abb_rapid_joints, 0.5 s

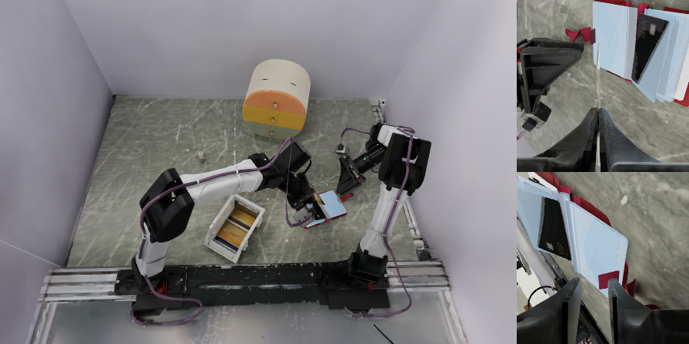R joints -17 134 94 -87 -39 -50, 289 -303 37, -27 74 -61, 20 -58 -79, 23. L joints -60 113 91 -30 29 96, 223 -173 144, -14 -72 -68, -31 69 -66, 1. Camera -175 35 938, 51 -5 -86, -3 -100 4
T_ROB_R: MoveAbsJ [-16.6,134.2,93.8,-87.4,-39.2,-49.6], vmax, fine, tool0;
T_ROB_R: g_MoveTo 23.4;
T_ROB_L: MoveAbsJ [-59.6,113.2,91.4,-29.9,28.8,95.9], vmax, fine, tool0;
T_ROB_L: g_MoveTo 0.5;

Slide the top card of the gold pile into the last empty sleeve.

T_ROB_R: g_MoveTo 24.0;
T_ROB_L: MoveAbsJ [-59.7,117.2,78.6,0.0,32.2,98.4], vmax, fine, tool0;
T_ROB_L: g_MoveTo 0.0;
